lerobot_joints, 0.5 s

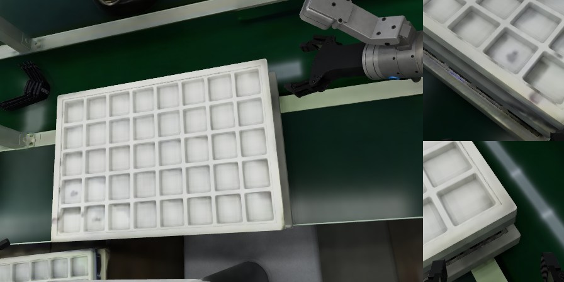R joints 24 77 -44 -100 48 11 43, 412 -231 187, 34 71 -62, 90 -44 0, 71. L joints 77 32 -61 -115 -33 -3 -70, 169 387 181, 52 -59 -62, -75 -66 0, 72. Camera 126 -213 755, 28 24 -93, -4 -96 -26
{"right_j1.pos": 23.8, "right_j2.pos": 77.2, "right_j3.pos": -44.5, "right_j4.pos": -99.8, "right_j5.pos": 48.0, "right_j6.pos": 10.8, "right_j7.pos": 42.8, "right_grip.pos": 99, "left_j1.pos": 77.0, "left_j2.pos": 31.9, "left_j3.pos": -60.6, "left_j4.pos": -115.0, "left_j5.pos": -33.0, "left_j6.pos": -2.8, "left_j7.pos": -70.2, "left_grip.pos": 99}

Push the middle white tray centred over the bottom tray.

{"done": true}
